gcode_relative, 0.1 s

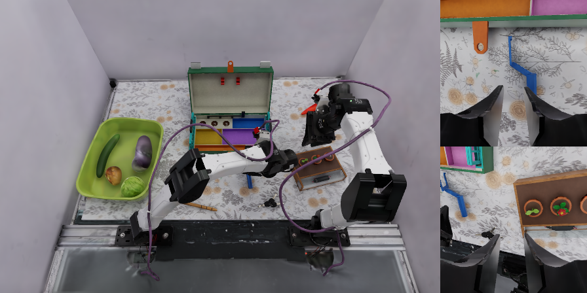R 279 -271 186, 33 26 -91, 6 -97 -25, 28. L 237 -64 83, 62 25 -75, 4 -96 -28, 27. Camera -209 11 972, 51 3 -86, 1 -100 -3

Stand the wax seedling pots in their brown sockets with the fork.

T1 G91 G1 X0.2 Y-2.4 Z0.9 A0.0 B0.0 C0.0 S26.8
T2 G91 G1 X0.0 Y0.0 Z0.0 A0.1 B0.1 C0.1 S27.0
